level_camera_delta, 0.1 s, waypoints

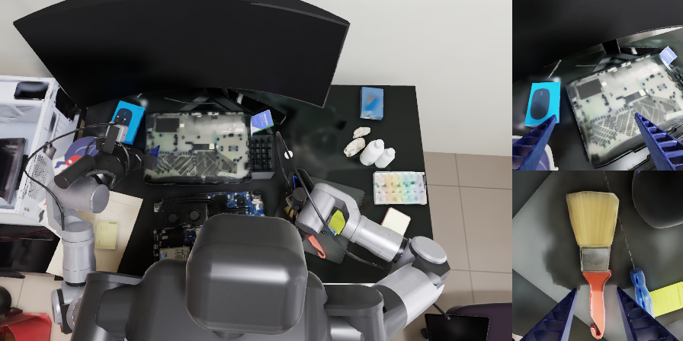R 178 1195 199, 1 100 0, 86 -1 52, 53. L -319 990 425, 28 59 76, 94 1 -35, 103. Camera 1210, 1 95 32, 100 -1 0

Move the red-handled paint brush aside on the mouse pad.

R499502500501499501499
